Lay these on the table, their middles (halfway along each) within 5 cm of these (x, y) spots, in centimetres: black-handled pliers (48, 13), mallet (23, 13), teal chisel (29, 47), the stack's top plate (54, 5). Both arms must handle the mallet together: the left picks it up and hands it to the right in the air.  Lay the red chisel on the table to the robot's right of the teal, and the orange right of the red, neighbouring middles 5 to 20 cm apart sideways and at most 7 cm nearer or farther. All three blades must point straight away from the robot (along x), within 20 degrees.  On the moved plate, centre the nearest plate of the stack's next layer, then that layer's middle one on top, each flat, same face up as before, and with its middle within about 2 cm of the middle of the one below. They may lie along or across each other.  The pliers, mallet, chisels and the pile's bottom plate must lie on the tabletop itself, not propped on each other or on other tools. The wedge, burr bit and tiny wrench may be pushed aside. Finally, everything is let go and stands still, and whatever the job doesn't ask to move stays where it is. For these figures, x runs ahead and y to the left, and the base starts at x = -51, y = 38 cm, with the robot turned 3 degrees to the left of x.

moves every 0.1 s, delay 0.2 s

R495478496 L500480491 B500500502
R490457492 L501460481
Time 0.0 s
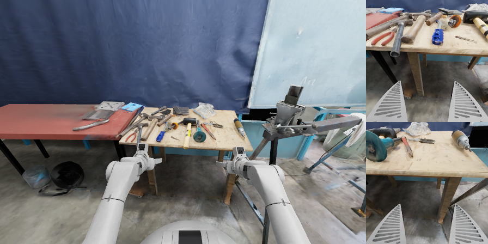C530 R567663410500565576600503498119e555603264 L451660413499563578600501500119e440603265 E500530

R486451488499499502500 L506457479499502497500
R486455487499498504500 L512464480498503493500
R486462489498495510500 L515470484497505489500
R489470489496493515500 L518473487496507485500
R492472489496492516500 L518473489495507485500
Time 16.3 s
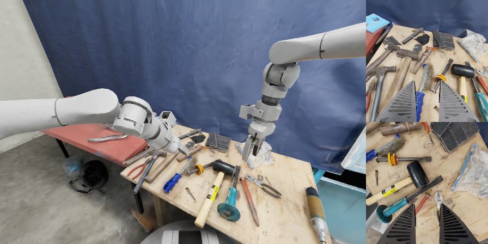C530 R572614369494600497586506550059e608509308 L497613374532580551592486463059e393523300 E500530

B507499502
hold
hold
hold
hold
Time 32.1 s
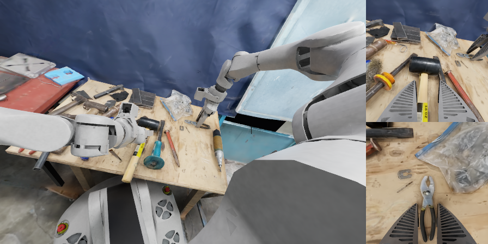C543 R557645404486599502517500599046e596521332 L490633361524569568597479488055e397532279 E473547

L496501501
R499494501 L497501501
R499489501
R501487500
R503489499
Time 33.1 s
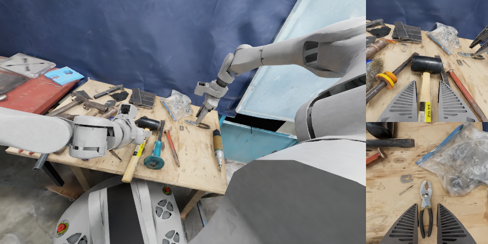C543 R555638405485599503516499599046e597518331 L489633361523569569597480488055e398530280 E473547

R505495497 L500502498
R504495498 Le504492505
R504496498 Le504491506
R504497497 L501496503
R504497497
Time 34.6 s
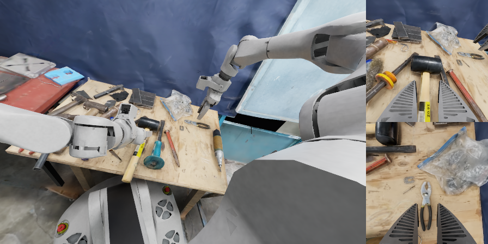C543 R555631405485599503516499599046e598515330 L489634361523569568597479488055e400526283 E473547

R504502497
R504502497
R503501498
hold
hold
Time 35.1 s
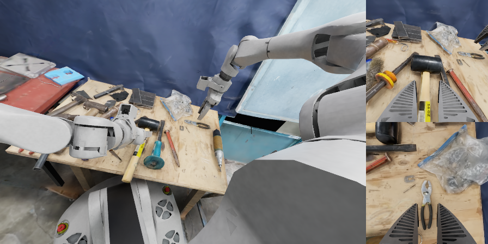C543 R556631405485599503516500599046e598514330 L489634361523569568597480488055e401526283 E473547

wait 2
R496497497499501498538 L500502500
R493494493498502496538 L500503500
R488491492498502496519 L501504500
R486489494498501496500 L501506499
R486489495499501496500 L501506499500501500500
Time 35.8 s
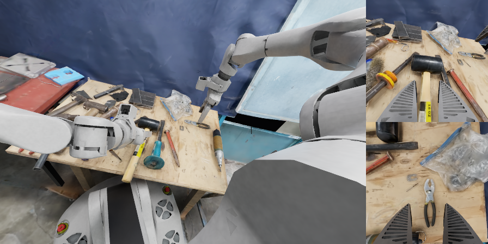C543 R555630401491600500519502598082e596512332 L488634361523569568597480488055e401526283 E473547

R486490494498501496500 L501505499e503497503
R488491495499501497500 L501505499e504496504
R488492494499501497500 L501501502
R487492493498502497500 L501502501
R486490495498501497500 L500504500
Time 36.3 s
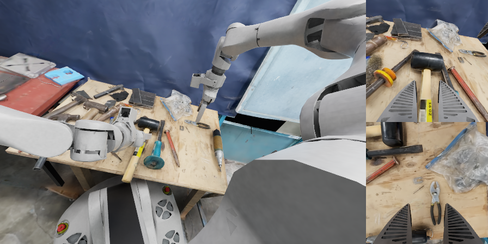C543 R551626397498600497521504598082e591508335 L489637361524569568597480487055e402526284 E473547

R488492493498501496500 L501505500
R487492492498501496500 L501505500
R487492491498501496500 L501505499
R488493491498501497500 L501504499
R488494491498501497500 L502504499e504497504
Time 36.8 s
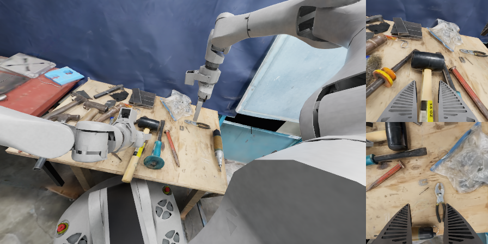C543 R547621394505600494525505597082e584505338 L488639361523569568597480487055e403527285 E473547

R487493491498502496500 L502505499e505497504
R487492491498502496500 L501502502
R488492491497501496500 L500503501
R487493491497501496500 L500504500
R486493491498501496500 L501505499
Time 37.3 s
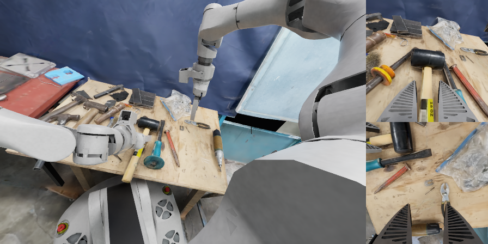C543 R543618389512599490528507596082e576503341 L489641361523569568597480487055e404527286 E473547

R488494491498501497500 L501504499
R488494491498501497500 L501502499
R487493491498501496500
R486492490497501496500 Le503495503
R486493490497502497500 Le504495504
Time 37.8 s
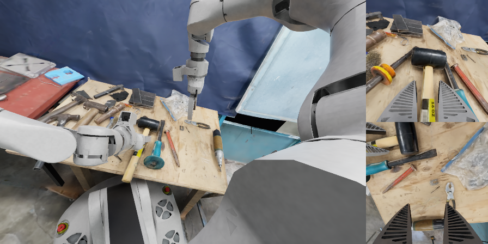C543 R539614385520597485531508595082e567500343 L488642361523570568597480487055e405527286 E473547

R486493490498502497500 L501498502
R486493490498501496500e472488500
R488494491498501496500e472486499
R491495500 L500501500500501500460
R493498501 L500501500500501500460
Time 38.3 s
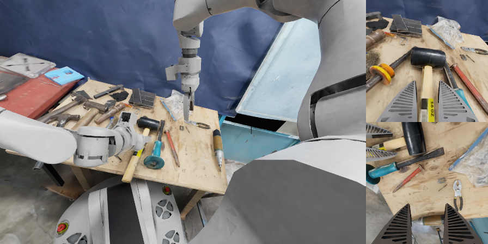C543 R535610380527595481535509593082e558498344 L489642361524569568597479487044e406527287 E473547

R496500500 L499500500500500500466
R497501500 L500500500500500500473
R497501499 L500500500500500500473
R497501499 L500500500500500500473
R498501500
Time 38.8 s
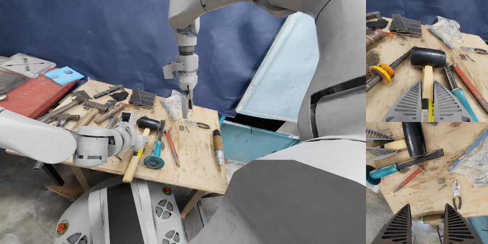C543 R534610380527595481535508593082e555497344 L489642361524569568597480486028e406526287 E473547

hold
hold
hold
L500494500
L500488500
L501484501
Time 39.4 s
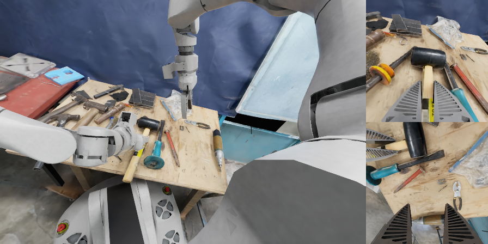C543 R533610380526595481535509593082e555496343 L489642361524570568597480487028e405525287 E473547

Re495492498 L501482502
Re494490497 L501483501
R498497504 L501483501
L502483502e501483500
L503482502e502483501
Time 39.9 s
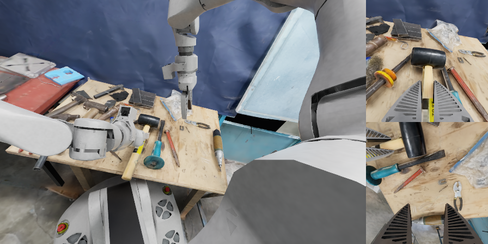C543 R533610380526595481535509593082e553495343 L488634361524570568597480487028e404520286 E473547

L505481503
L505481503
Re496493498 L503482502
Re496494498 L503483502
R498499502 L507486503500502499490
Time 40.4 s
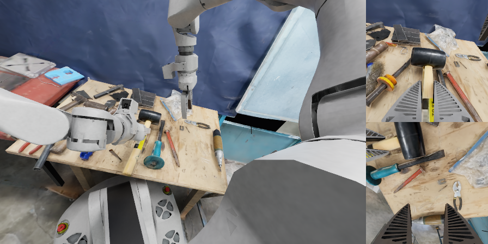C543 R534610380526594481535509593082e553494343 L489627361524570568597480487028e405514286 E473547

L510487504500503499490
L511487505501504500490e507484503
L511487506501504500490e509484504
L512486507501504500490
L512487507501504500490
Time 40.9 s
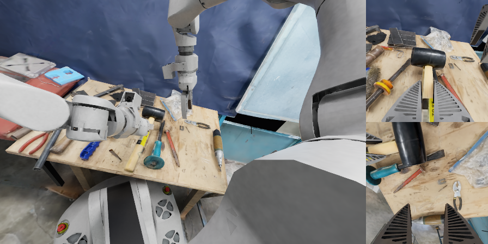C543 R533610380526595481535509593082e552493342 L493622362527570566596479483028e405508286 E473547

L511489506501504500490
L507492504
L507494504
L509495504500502500490
L510495505501503500490
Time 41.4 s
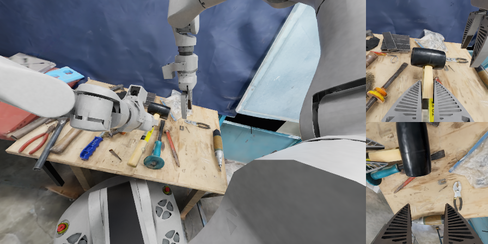C543 R533610380526595481535509593082e552493342 L497618364530570565595479479028e408504287 E473547

L509495505501503500490
L509494505501503500490
L508494505
L507495504500502500490
L507496503
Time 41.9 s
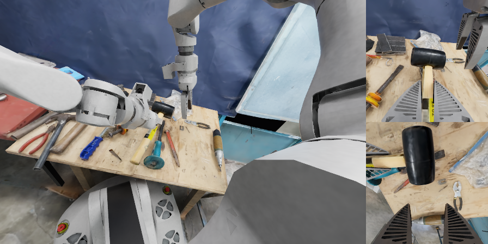C543 R533610380526595481535509593082e552493342 L501616365532570564595479475028e409503288 E473547

L506496504501502499490
L506496503
L505496503501502500490
L506496504
L507495504500502500490
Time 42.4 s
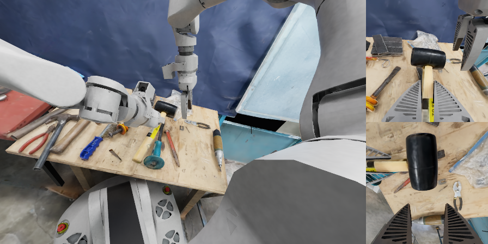C543 R533610380526595481535509593082e552493342 L504616366534570563594479472028e411502288 E473547

L506496503
L506496503501502500490
L506496503
L506495504
L506495504501502499490
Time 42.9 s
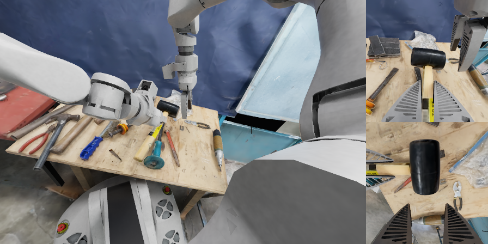C543 R533610380526595481535509593082e552493342 L505615366535570562593479471028e412502289 E473547

L504497503
L502498502
L501497502
L501497502
L501498502
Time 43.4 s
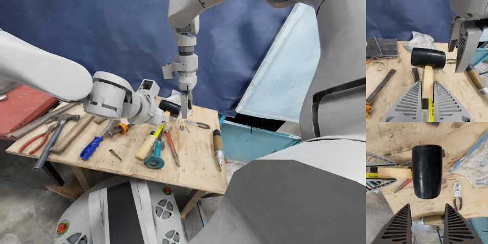C543 R533610380526595481535509593082e552493342 L507614367536570562593479469028e412501289 E473547

L501498502
L501498502
L500498502
L500499501
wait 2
R496503502
R492505503
R491507501
R490506499
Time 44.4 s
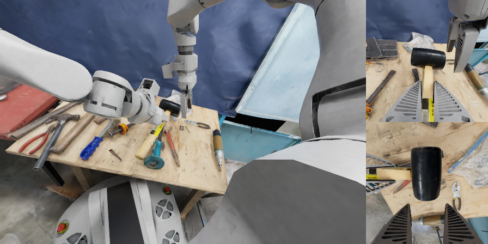C543 R532611382527595482535508593082e551494343 L507614367537569562593479469028e412501289 E473547

R489506499
R490505499499499501500
R492504499
R492503499
R492503500
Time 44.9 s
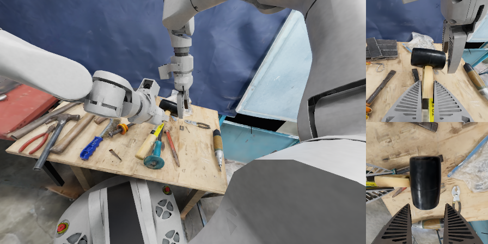C543 R529613383526595482535508593082e548497343 L507614367537569562593479469028e412501289 E473547

R492503500
R493503500
R493502500
R493502500
R493503500
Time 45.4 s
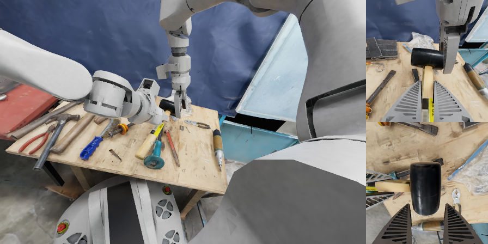C543 R526613383526595482535508593082e546498344 L507614367537569562593479469028e412501289 E473547

R493503500
R493502500
R493502499
R493502499
R493502500
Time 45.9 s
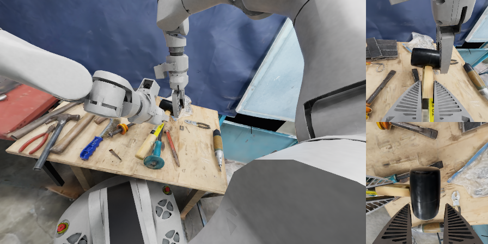C543 R524614384526595482535508593082e543500344 L507614367537569562593479469028e412501289 E473547

R494502500
R496502499
R498502498
R498501498499499500460
R498501498500499500460
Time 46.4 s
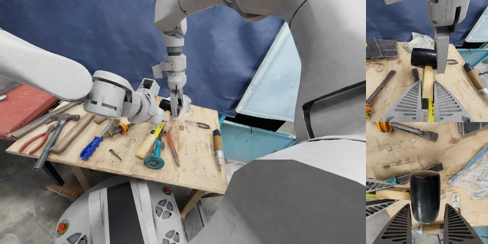C543 R523614384526595481535509593072e542501344 L507614367537569562593479469028e412501289 E473547

R499501501501500500460
R500501501500500500460
R501500501500500500460
hold
hold
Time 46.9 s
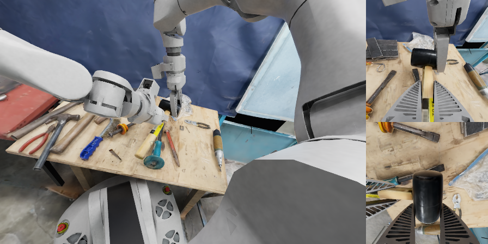C543 R522615384526595481534509594063e542501344 L507614367536569562593479469028e412501289 E473547

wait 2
L501500499500500500533
L501500499500500500533
L500500499500500500528
L498504498499500501506
L498504499
L498503499
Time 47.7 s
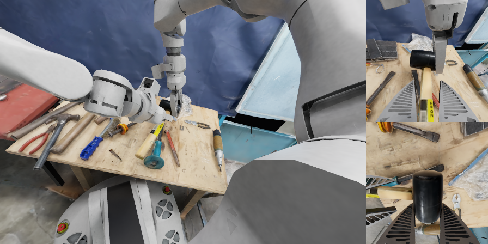C543 R522615384526595481534509594063e542501344 L508613367537569562593479469059e412501289 E473547

L497502500
L498502500
L498501501
L497496498
L496491494
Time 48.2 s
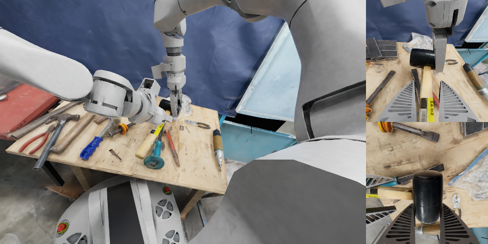C543 R522615384526595482534509594063e542501344 L507613367536569562593479469059e412500288 E473547

L496488492
L496487492
L496487492
R506501499 L497488493
R512502499500498500490 L498489494
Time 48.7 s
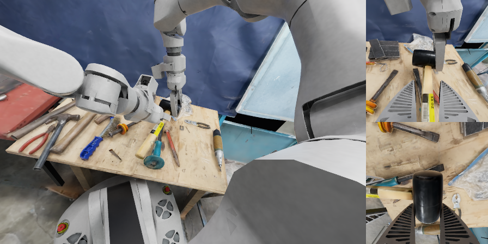C543 R522615384526595482534509594063e543501344 L505609364536570562593479469059e409498286 E473547

R514503500500497500490 L498490494
R515503499500497500490 L497491494
R515502500500497500490 L497490494
R515502500500497500490 L498490494
R515502500501497500490 L498490494e492499493
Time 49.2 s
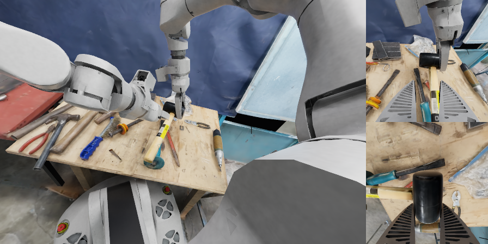C543 R529616383527595482529510595063e548498344 L503604361536570562593479469059e407495282 E473547

R515502500501497500490 L499494496e493501495
R515502500500497500490 L500499498
R515502500500497500490 L501501498
R515502500500497500490 L502501498
R515502500500497500490 L502500499
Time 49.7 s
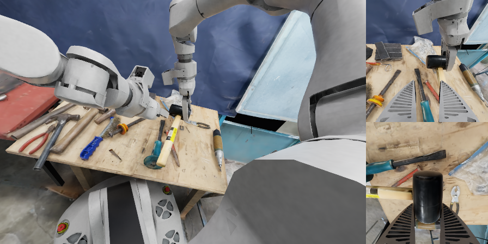C543 R537617382528595484523510597063e555496343 L502602360536569562593479469059e405494280 E473547

R515503500501497500490e519501499 L502500499
R515503500501497500490e520503499
R513503497500498501490 L502506497498499500505
R513502499500497501490 L502511495496498500505
R514502500500497500490 L502514496495497500500
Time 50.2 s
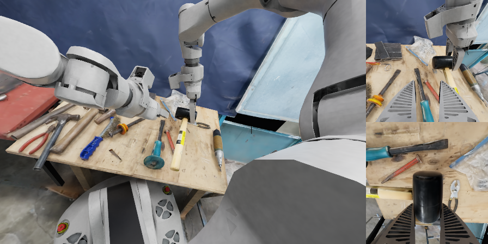C543 R544619382529595486518509598063e562495343 L503602359536570562593479470061e405494281 E473547

R514502500500497500490 L501514498495497500500
R514502500500497500490 L502514497495497501500
R515502500501497500490e518504497 L501514497495497501500
R514503500501497500490e520506497 L502514496495497500500
R512504497500498501490 L501515496495497500500
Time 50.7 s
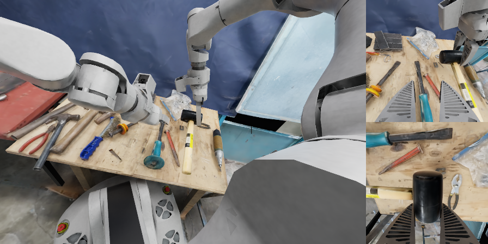C543 R551620382530595488512509599063e568494341 L504609357533576557594477476063e408496284 E473547

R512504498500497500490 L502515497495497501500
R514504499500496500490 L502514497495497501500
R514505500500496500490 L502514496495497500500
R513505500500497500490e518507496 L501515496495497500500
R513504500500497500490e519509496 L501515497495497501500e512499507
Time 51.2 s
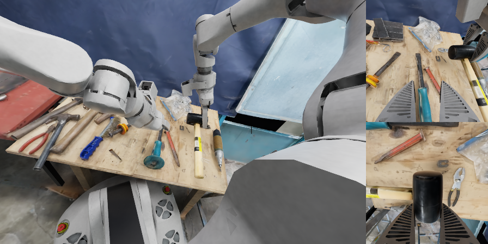C543 R559622382531595490505509599063e576496339 L505617354529581551596476483063e412499288 E473547

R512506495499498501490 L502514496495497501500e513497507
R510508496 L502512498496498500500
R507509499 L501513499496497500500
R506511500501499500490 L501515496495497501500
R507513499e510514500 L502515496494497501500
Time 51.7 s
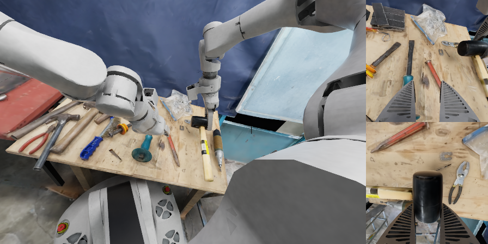C543 R563624381530595491502509600063e582499338 L505624352527585546596476489063e416500291 E473547

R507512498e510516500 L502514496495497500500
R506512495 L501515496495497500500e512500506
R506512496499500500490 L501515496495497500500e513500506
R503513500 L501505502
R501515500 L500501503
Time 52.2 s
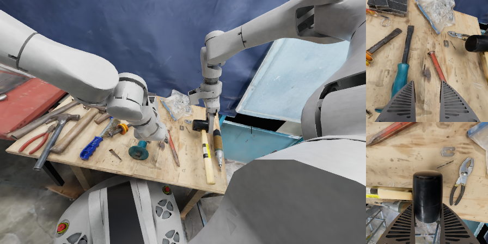C543 R567630380530595491501509600063e585504338 L506631348524589538597476496063e420502293 E473547

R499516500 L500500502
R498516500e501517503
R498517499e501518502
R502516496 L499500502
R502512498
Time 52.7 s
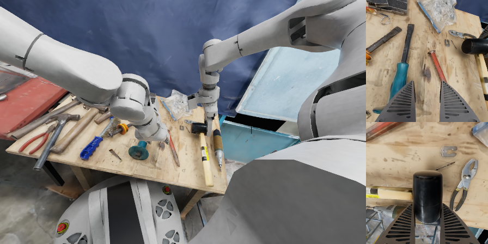C543 R566637381530595492500509600063e585508339 L507631349524589538597476496063e421502294 E473547

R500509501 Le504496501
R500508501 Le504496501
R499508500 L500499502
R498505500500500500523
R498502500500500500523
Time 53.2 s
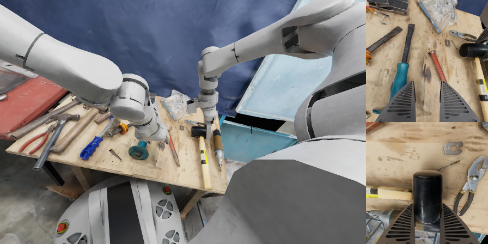C543 R567642380531595491500509600063e585512339 L506632349524589538597475497063e422501294 E473547

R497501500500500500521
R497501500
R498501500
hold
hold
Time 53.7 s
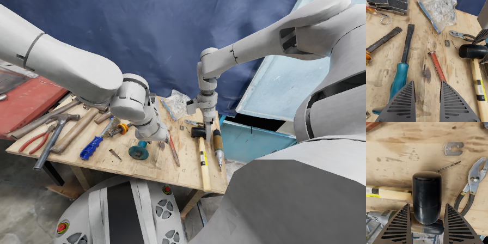C543 R567642380531595491500509600083e584512339 L507632349524589538597475496063e422501294 E473547

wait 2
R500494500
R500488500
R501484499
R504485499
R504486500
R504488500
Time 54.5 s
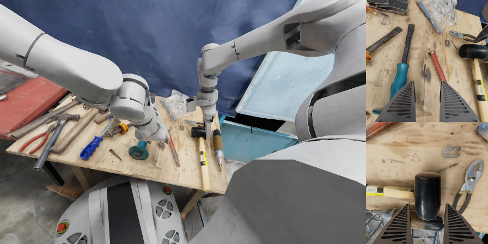C543 R566637380530595491500509600083e585509339 L506632349524589538597475496063e422501294 E473547

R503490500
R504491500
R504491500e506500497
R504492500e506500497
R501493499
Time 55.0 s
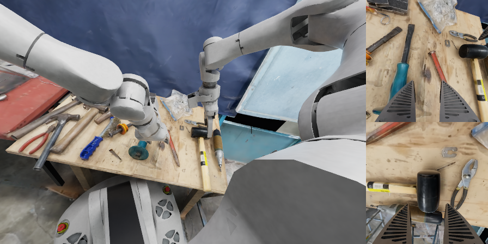C543 R567632381531595492500509600083e586507338 L506632349524589538597475496063e422501294 E473547

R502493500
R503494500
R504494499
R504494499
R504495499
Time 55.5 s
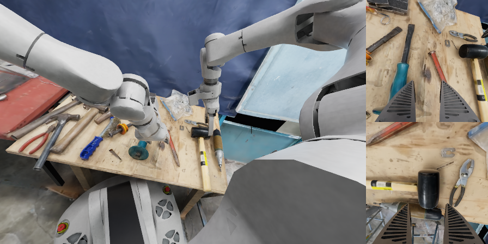C543 R566629381530595492500509600083e587506337 L506632349524589538597475496063e422501294 E473547

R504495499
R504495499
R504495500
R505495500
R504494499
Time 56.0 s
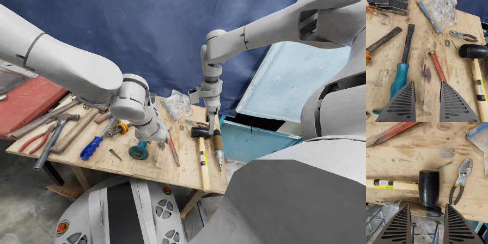C543 R566627381530595492500509600083e587504336 L506632349524589538597475496063e422501294 E473547

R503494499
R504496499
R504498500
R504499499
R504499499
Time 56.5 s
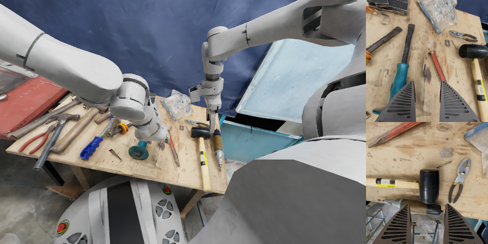C543 R566625381530595492500509600083e587503336 L506632349524589538597475496063e422501294 E473547

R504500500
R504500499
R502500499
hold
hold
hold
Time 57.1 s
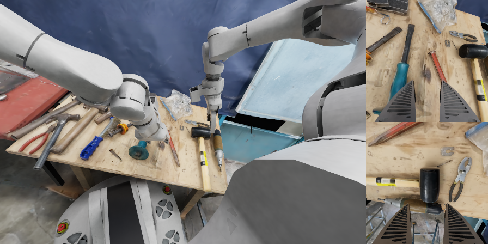C543 R567625380530595491500509600083e588503336 L506632349524589538597475496063e422500293 E473547

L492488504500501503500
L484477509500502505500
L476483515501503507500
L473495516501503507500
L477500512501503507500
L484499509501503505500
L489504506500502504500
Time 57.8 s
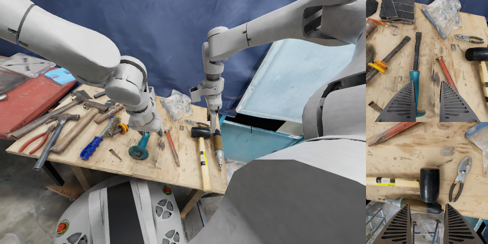C543 R567625380530595491500509600083e588503336 L496626355516591538599486492063e423495292 E473547

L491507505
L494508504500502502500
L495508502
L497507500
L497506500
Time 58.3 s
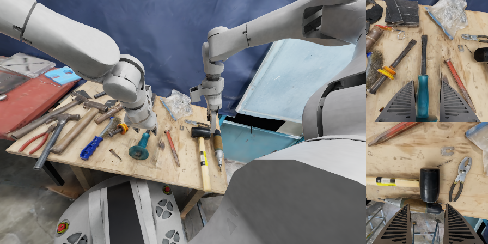C543 R567625380530595491500509600083e588503336 L492629357513592538599490490063e424494292 E473547

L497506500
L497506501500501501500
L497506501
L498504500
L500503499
